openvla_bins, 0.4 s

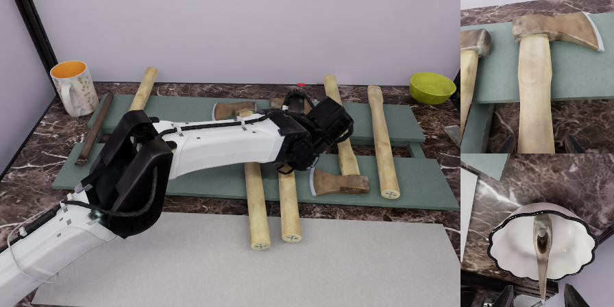R 496 82 561, 11 86 51, 90 -30 31, 47. L 123 -24 760, 1 -13 99, 100 10 0, 42. Camera 562, -1 -71 -70

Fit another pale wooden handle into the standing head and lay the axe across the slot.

128 128 128 128 128 128 129 128 106 87 134 129 125 117
